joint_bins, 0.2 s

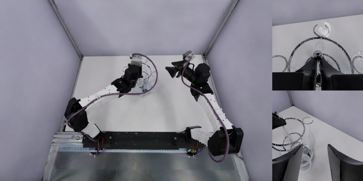R joints 7 64 52 11 -34 0, 360 -164 327, 75 66 -2, 66 -75 -1, 50. L joints -48 88 72 1 -33 -12, 386 23 278, 95 -23 -22, -22 -97 7, 5. Camera -168 16 962, 49 3 -87, 1 -100 -3

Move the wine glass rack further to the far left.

128 128 128 128 128 128 147 128 126 129 135 128 128 0
